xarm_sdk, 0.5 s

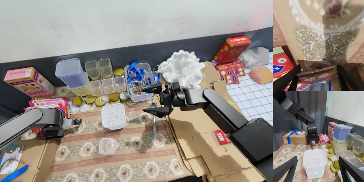R 420 -10 216, -1 100 1, 100 1 1, 78. L 365 413 16, 1 37 -93, -98 -17 -8, 68. Base. Camera 220 24 629, 50 0 -86, -1 -100 0
right.set_servo_cartesian([420.5, -10.3, 216.2, 21.4, -89.2, -110.7])
right.set_gripper_position(666)
left.set_servo_cartesian([365.1, 413.5, 16.1, -175.0, 21.5, -78.1])
left.set_gripper_position(578)
base.move(0.0, 0.0, 0.0)

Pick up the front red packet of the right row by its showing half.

right.set_servo_cartesian([420.4, -10.2, 216.0, 19.3, -89.1, -108.6])
right.set_gripper_position(681)
left.set_servo_cartesian([365.5, 413.7, 16.2, -175.2, 21.4, -78.2])
left.set_gripper_position(486)
